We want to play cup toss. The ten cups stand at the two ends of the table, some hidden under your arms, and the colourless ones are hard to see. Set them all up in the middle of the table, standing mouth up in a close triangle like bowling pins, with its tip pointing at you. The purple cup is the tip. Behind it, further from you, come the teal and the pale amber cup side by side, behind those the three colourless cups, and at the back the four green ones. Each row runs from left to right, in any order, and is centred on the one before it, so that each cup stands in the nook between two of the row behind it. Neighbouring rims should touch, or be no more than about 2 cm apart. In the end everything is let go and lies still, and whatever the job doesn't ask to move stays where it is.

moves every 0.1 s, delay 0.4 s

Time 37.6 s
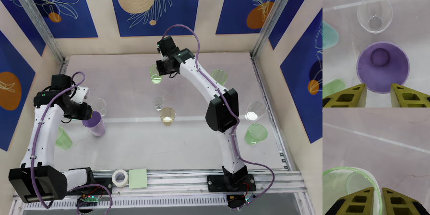C560 R496698414476581554595508530007 L413696352506594535599499486024

R489514496500499497494 L500495496502505498500
R495506496501500498494 L504498497501505497500
R499505497501500498494 L504500498501504497500
R500508496 L504501498501503497500
R499506496502500498494 L504501498501502498500
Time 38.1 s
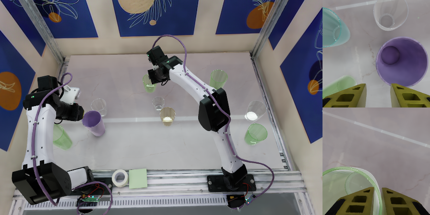C560 R486711410477585547594506534007 L405695351506593536599499487024

R498503497502500498494 L504502498501502498500
R496496499503500499494 L504503499501502498500
R496495500504500499494 L504503499501502498500
R497498500503500499494 L503503500502502498500
R498501499502500498494 L503502501502502498500
